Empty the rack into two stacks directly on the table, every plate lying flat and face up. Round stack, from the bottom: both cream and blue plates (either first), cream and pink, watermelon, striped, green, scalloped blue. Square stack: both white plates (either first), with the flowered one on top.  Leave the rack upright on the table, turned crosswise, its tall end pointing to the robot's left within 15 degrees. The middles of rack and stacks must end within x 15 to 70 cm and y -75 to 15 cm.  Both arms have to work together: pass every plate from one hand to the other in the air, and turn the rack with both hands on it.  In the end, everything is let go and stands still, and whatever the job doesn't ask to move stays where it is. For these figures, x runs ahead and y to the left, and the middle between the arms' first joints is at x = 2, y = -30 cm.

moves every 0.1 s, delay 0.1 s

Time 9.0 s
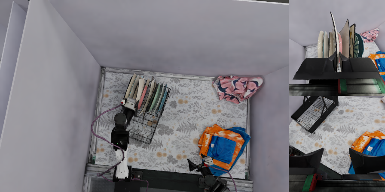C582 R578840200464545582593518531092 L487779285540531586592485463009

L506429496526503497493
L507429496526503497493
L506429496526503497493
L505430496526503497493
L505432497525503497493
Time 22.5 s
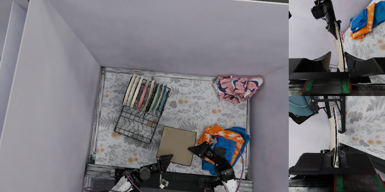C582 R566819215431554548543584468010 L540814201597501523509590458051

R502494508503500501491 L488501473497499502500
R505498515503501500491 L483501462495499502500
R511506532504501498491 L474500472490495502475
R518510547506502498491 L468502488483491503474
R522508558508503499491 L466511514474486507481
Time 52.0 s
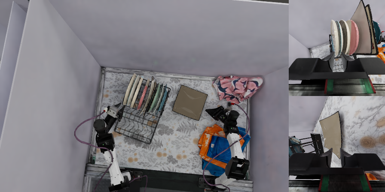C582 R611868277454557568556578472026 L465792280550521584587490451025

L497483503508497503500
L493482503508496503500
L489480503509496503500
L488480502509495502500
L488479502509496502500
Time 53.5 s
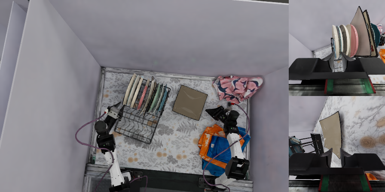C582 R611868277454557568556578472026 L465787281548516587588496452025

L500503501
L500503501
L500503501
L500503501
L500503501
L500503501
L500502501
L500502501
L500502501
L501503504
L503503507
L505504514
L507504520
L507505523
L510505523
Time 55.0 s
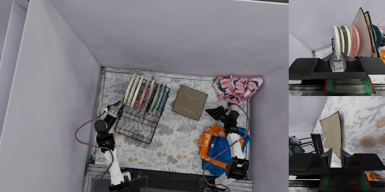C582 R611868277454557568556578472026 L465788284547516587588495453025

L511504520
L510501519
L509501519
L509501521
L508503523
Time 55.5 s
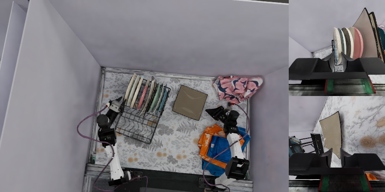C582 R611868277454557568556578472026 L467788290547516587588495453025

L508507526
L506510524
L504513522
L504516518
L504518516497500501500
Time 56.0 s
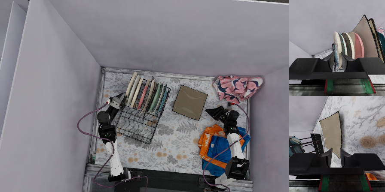C582 R611868277454557568556578472026 L468785294548513587588496452025

L504520514497500501500
L505520514496500501500
L504520513496500501500
L504520513496500501500
L504521512496500500500
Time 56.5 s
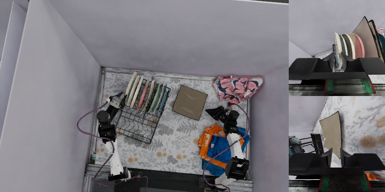C582 R611868277454557568556578472026 L468784295548513587588497452025

L504522511496500500500
L502523510495499500500
L501524509495499500500
L499524509494499500500
L499524509494499500500
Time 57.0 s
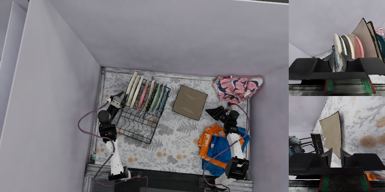C582 R611868277454557568556578472026 L470783296549512586587498451025

L499524509494499500500
L500500500500500500500
hold
hold
hold
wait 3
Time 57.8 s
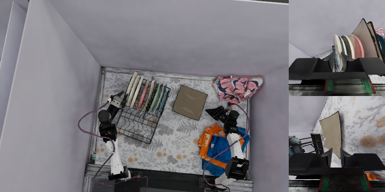C582 R611868277454557568556578472026 L470783296549511586587498451025

L499503500
L499504502
L498508502
L498511502498500500500
L496513498496499500500
L493516493494499500500
L492517488493499500500
L490519484493499500500
L490521479493499500500
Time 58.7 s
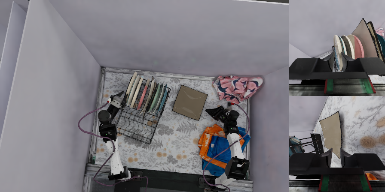C582 R611868277454557568556578472026 L470783295549511586587498451025

L489521477493499500500
L489518477493499500500
L489514478494500500500
L491508479495500500500
L492503478495500500500
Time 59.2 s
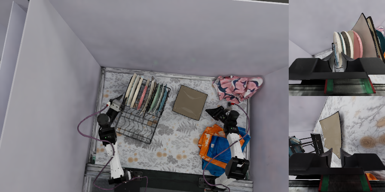C582 R611868277454557568556578472026 L468786291549513586587497451025

L497502479495500499500
L502502479496500500500
L502502482
L502502484
L500499486
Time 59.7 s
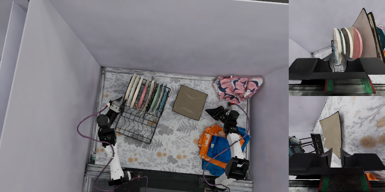C582 R611868277454557568556578472026 L467789289548516586588495452025

L500498487
L500497487
L500497488
L499497488
L499497488
L500496488
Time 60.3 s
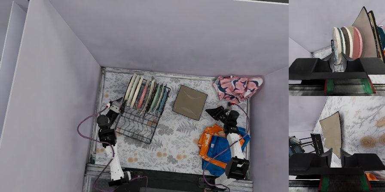C582 R611868277454557568556578472026 L468790288548517586588495452025

L500493491
L501487494503500500500
L501482495505500501500
L501483497506501501500
L500487499505501500500
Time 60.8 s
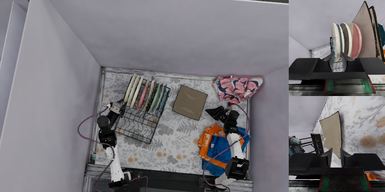C582 R611868277454557568556578472026 L468790285548519586588493453025

L500492502503501500500
L499495503
L499496503
L499497503
L500497503
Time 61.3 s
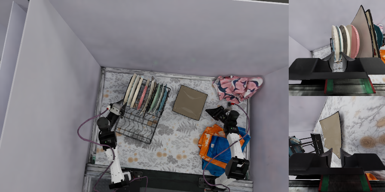C582 R611868277454557568556578472026 L468789285548518586588495453025

L500498503
L500501503
L500503503
L499506503
L499507503
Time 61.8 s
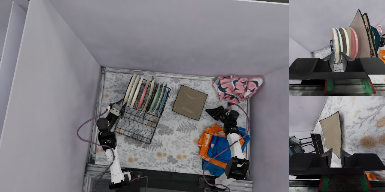C582 R611868277454557568556578472026 L468787285548516586587496452025

L499506502
L500504501
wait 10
L499503500
L498505500
L497506500
L497507501
L497507501
L497506500
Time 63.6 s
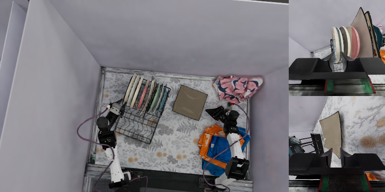C582 R611868277454557568556578472026 L468788286548517586588495452025

L498506500
L498505500
L499503500
hold
L500497500
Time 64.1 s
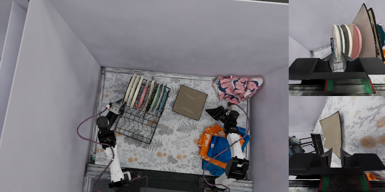C582 R611868277454557568556578472026 L467790286548518586588494452025

L500498499
hold
hold
L501499499
L501498499
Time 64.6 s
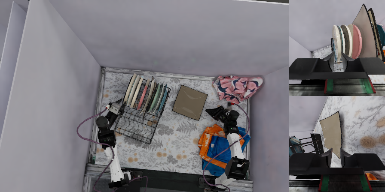C582 R611868277454557568556578472026 L467790286548517586588494452025

L501498499
L501498499
L501498499
L501499499
L502499498
L502501499
L502502499
L502503498
L502503498
L502503498
L502504498
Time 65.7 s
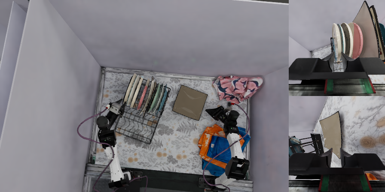C582 R611868277454557568556578472026 L467793286548518586587494452025

L502505499
L502504498
L501503498
L501502498
hold
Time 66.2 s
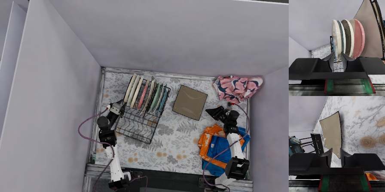C582 R611868277454557568556578472026 L467796286549517586587494452025

hold
hold
hold
L501500501
L501499502
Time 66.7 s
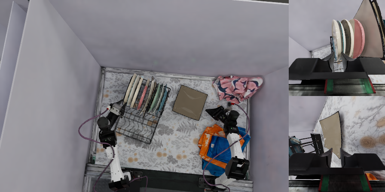C582 R611868277454557568556578472026 L467796286549517586587495452025

L501498505
L501497507
L500496510
L499494512
L500493516
L500497520
L502500523497498500500
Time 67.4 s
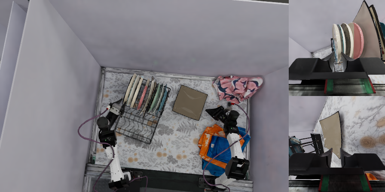C582 R611868277454557568556578472026 L467792287549514586587497451025

L503500524497498499500
L504500524496498499500
L504500525496498499500
L502502523495497499500
L501505520495497499500
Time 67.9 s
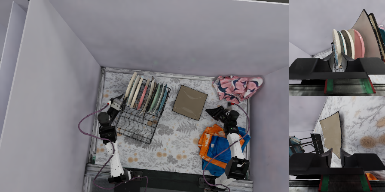C582 R611868277454557568556578472026 L469787294550513586587498450025

L501510515494497499500
L499512512495497499500
L499514510495497499500
L498514510495497499500
L498514510495497499500
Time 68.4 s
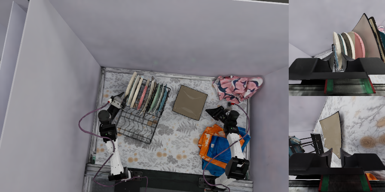C582 R611868277454557568556578472026 L470786295550513586587498450025

L498514510495497499500
L498513510495498499500
L498514509496498499500
L499514508496498500500
L499516506496498500500
L499516505496498500500
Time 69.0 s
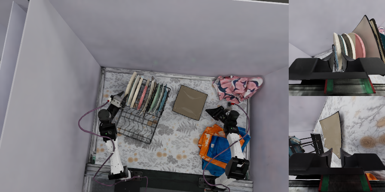C582 R611868277454557568556578472026 L470786296549513586587497451025

L499516505496499500500
L499515505496499500500
L498516503496499500500
L498516500496499500500
L496516495496499500500
L495517491496499500500
L494519487496499500500
L492522483495499500500
L491524481494499500500
L491526481494499500500
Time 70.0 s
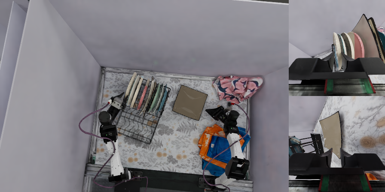C582 R611868277454557568556578472026 L470787293549512586587498451025

L490528483494499500500
L490530484494500500500
L490532486494500500500
L491534486494501500500
L491537487493501499500
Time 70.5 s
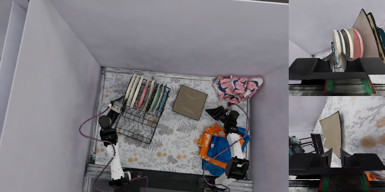C582 R611868277454557568556578472026 L469789289548511587588499452025

L492540489492501499500
L492540491491501499500
L493540493491500499500
L493538493490500499500
L493538494489500499500
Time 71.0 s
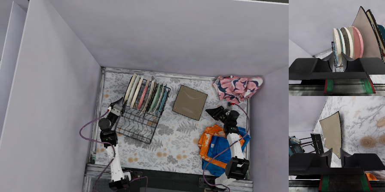C582 R611868277454557568556578472026 L468791288548507587587502451025

L493538494488500498500
L493538494487500498500
L493538494487500498500
L493538494487500498500
L493538494487500498500
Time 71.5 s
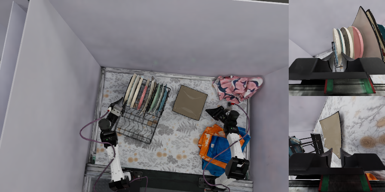C582 R611868277454557568556578472026 L468791288549507587587502451025

L494537495487500498500
L495536496488499499500
L495535496488499499500
L495535496488499499500
L495535496488499499500
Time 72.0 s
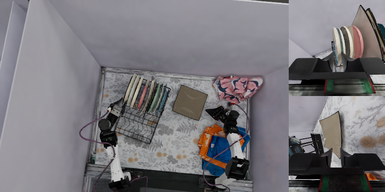C582 R611868277454557568556578472026 L468792287549507587587502451025

L495535496488499499500
L495535496488499499500
L495535497488499499500
L494535497488499499500
L495535496488499499500
L495535497488499499500
L494535497488499499500
L500500500500500500500
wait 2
L498502500
L497501499498499500500
L497500498496499500500
L498499496493499499500
L498497494491499499500
L497498490491499499500
L498498488492499500500
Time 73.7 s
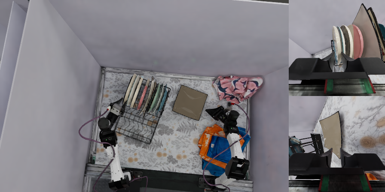C582 R611868277454557568556578472026 L468792287548513587587497452025

L497501484495500500500
L497500481
L497500481502501501500
L498502479504501502500
L499497483506502502500
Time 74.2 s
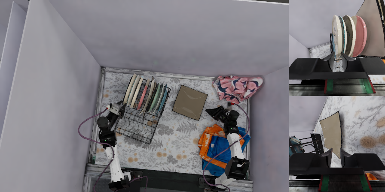C582 R611868277454557568556578472026 L466802284547523585588488455025

L500486485510502503500
L502471491514502504500
L504462495516503504500
L505455497517503504500
L507454498517503504500
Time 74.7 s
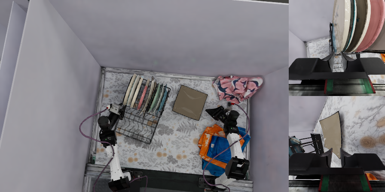C582 R611868277454557568556578472026 L465811282546528584589485457025

L507455498517503504500
L505455497517503504500
L504455497517503504500
L504455497517503504500
L504455497516503504500
L504455497516503504500
L504456497516503504500
L504459497515503504500
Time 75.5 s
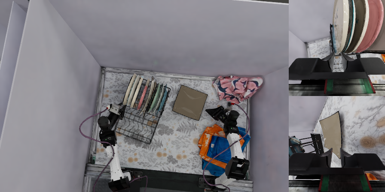C582 R611868277454557568556578472026 L465808283546525585589487456025

L504466497512503503500
L503479499507502501500
L502495500
L501509501497501499500
L501513501496500499500
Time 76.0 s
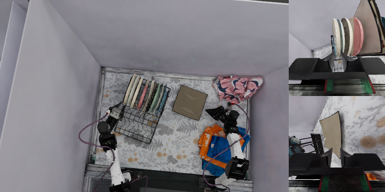C582 R611868277454557568556578472026 L466796282547514587588498453025

L500513502495500499500
L500513502496500499500
L500512501496500499500
L500512502496500499500
L500512502496500499500
L500511502496500499500
L500509501497500499500
L500505500
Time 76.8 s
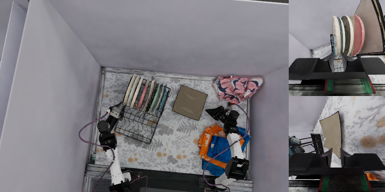C582 R611868277454557568556578472026 L466799282547517587588495453025

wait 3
L502500499
L503500498
L503500499
L503498500
L503496503
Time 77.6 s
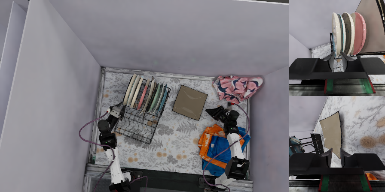C582 R611868277454557568556578472026 L466800282547518586588494453025

L503495505
L504495508
L503494511
L504493514
L505494515
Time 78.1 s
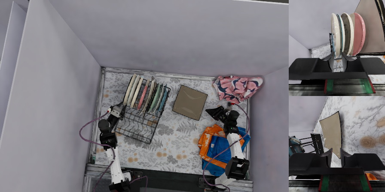C582 R611868277454557568556578472026 L467799283548517586588495452025

L504496515
L504498514
L503495511
L502489506
L501487503
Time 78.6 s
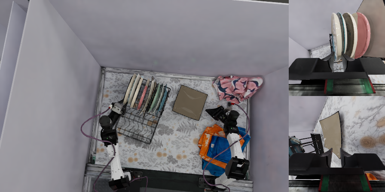C582 R611868277454557568556578472026 L468802287548519586588494452025

L501487503
L501487503
L501487503
L501488502
L500491501
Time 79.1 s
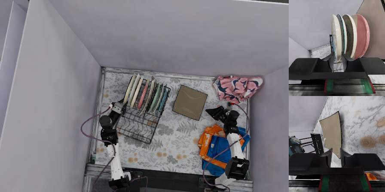C582 R611868277454557568556578472026 L468799287547518586588495453025

L500496501
L500498500
hold
hold
L499500500
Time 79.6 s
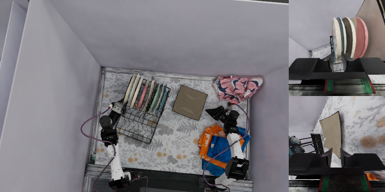C582 R611868277454557568556578472026 L469799288547517586588495453025

L498502501
L497505501
L496508502
L495509505
L494509507
L493507510
L494504513
L496497515
L498490515
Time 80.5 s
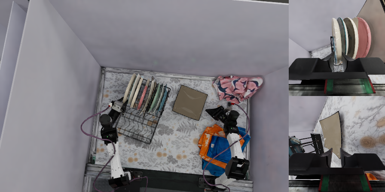C582 R611868277454557568556578472026 L468799291548516586588495452025

L500488514
L502488514
L502490513
L502493513496499500500
L500498511496498500500
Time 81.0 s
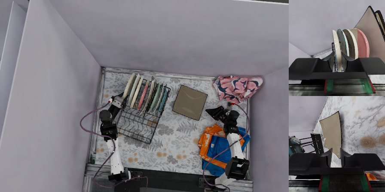C582 R611868277454557568556578472026 L470790297549514586587497451025

L499501509495498500500
L498507505495498500500
L497509503496498500500
L497510501496498500500
L496510500496499500500
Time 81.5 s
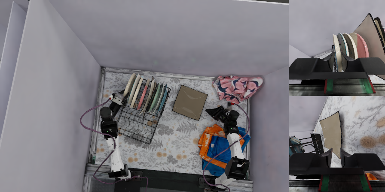C582 R611868277454557568556578472026 L471788299549514586587497451025

L496510500496499500500
L496510500497499500500
L496508501
L497507501
L497507501
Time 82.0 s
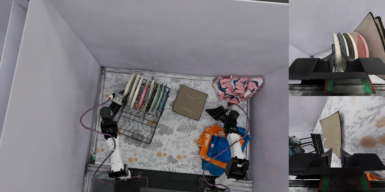C582 R611868277454557568556578472026 L471789299548516586588495452025

L497506501
L498507501
L498507501
L500506501
L500505501
L500502501
L500501500
hold
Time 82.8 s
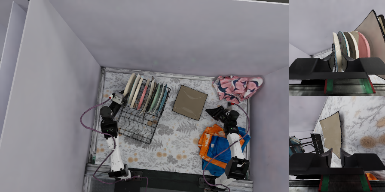C582 R611868277454557568556578472026 L471790299548517586588495452025

hold
hold
hold
hold
L501499500498500495475
L502499499497500490475
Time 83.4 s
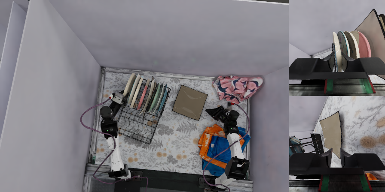C582 R611868277454557568556578472026 L471791299548517586588494452018

L503499499495500486484
L500499500496499485486
L499499500497499488487
L499500500498499492488
L502495499499501495490
